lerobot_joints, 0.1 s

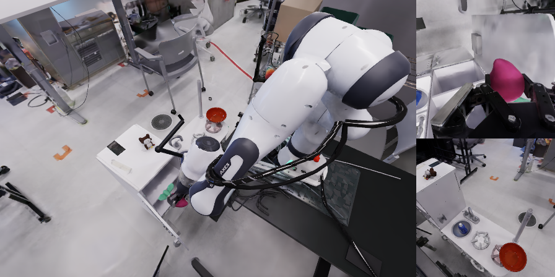R joints 79 22 -11 -135 67 178 9, 288 487 410, 17 35 -92, 7 93 37, 51. Camera 46 609 1172, 35 -46 -81, -80 -61 0
{"j1.pos": 79.2, "j2.pos": 22.4, "j3.pos": -11.3, "j4.pos": -134.8, "j5.pos": 67.3, "j6.pos": 178.2, "j7.pos": 8.8, "grip.pos": 58}

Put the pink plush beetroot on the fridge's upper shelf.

{"j1.pos": 83.0, "j2.pos": 30.5, "j3.pos": -13.8, "j4.pos": -131.0, "j5.pos": 63.9, "j6.pos": 179.6, "j7.pos": 13.8, "grip.pos": 12}
